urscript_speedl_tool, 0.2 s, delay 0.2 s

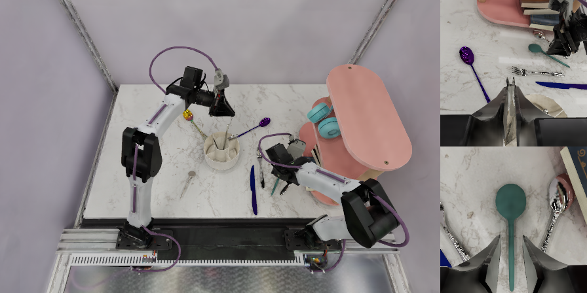R 249 912 407, 27 79 56, 90 1 -45, 28. L 40 733 571, 96 28 -5, 0 -19 -98, 7. Camera 956, -1 87 50, 100 1 0

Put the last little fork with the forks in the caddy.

speedl(in_tool([-0.031, 0.002, 0.038, 0.00, 0.00, 0.00]), a=5) # right
rq_move(173) # right
speedl(in_tool([-0.095, -0.012, 0.004, 0.01, 0.01, 0.06]), a=5) # left
rq_move(255) # left
